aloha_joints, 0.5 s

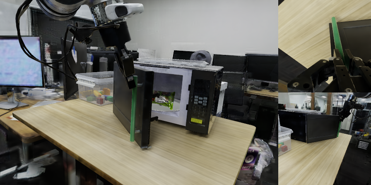R joints -11 -5 -16 -134 -7 149 16, 511 -271 215, 26 -21 -94, 60 80 -1, 14. Camera 105 -600 311, 79 57 -23, 60 -80 5
[-0.194, -0.084, -0.282, -2.331, -0.121, 2.594, 0.282, 0.16]

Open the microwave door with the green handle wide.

[-0.261, -0.378, -0.094, -2.619, -0.344, 2.529, 0.843, 0.00]
